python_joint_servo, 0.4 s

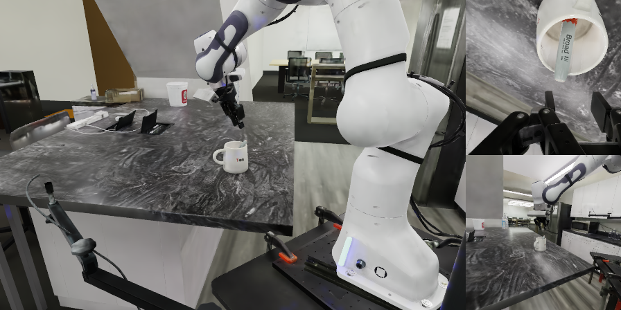R joints -1 28 -5 -100 -24 123 105, 634 -136 189, -9 -36 -93, 99 -14 -4, 41. Camera -264 569 524, 74 -56 -38, -60 -80 0
arm.servo_j([-0.017, 0.489, -0.085, -1.752, -0.417, 2.148, 1.835])
arm.gripper.move(0.041)

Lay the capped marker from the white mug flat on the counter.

arm.servo_j([0.022, 0.555, -0.125, -1.684, -0.438, 2.104, 1.993])
